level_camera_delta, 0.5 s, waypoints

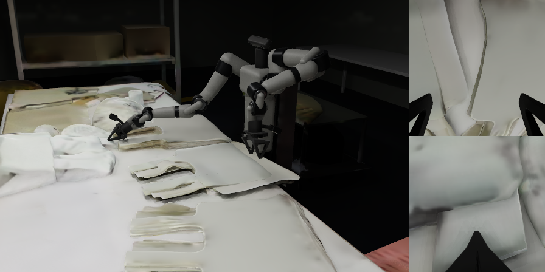R -508 777 2079, -82 54 -18, -21 1 98, 0. L 205 634 1530, 4 99 -16, 28 -17 -94, 89. Camera 820, 0 34 94, 100 0 0

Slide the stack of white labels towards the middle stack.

R497504505501502501500 L500500500500500500501
